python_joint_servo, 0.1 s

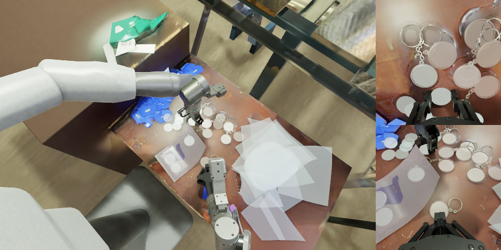R joints -4 37 -29 -99 16 25 22, 394 -101 53, 50 58 -64, 76 -65 0, 0. L joints -63 4 87 -38 -124 54 46, 504 62 14, 6 -1 -100, -18 -98 0, 34. Camera 272 -121 773, 24 23 -94, 68 -73 0
right.servo_j([-0.064, 0.653, -0.500, -1.726, 0.285, 0.440, 0.390])
right.gripper.move(0.000)
left.servo_j([-1.098, 0.078, 1.526, -0.667, -2.157, 0.947, 0.809])
left.gripper.move(0.034)

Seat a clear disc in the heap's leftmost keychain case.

right.servo_j([-0.025, 0.609, -0.532, -1.650, 0.261, 0.412, 0.390])
left.servo_j([-1.107, 0.105, 1.512, -0.720, -2.197, 0.948, 0.864])
left.gripper.move(0.031)
